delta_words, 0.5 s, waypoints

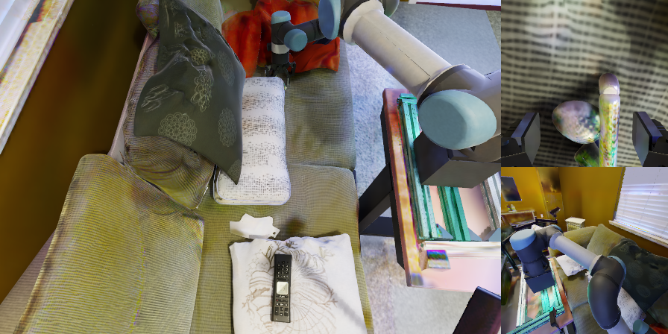R 130 1133 998, 6 95 -31, 99 -1 15, 56. Camera 1154, 0 89 45, 100 0 0

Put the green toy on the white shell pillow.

R left 1 down 3 tipaway 0 close 54
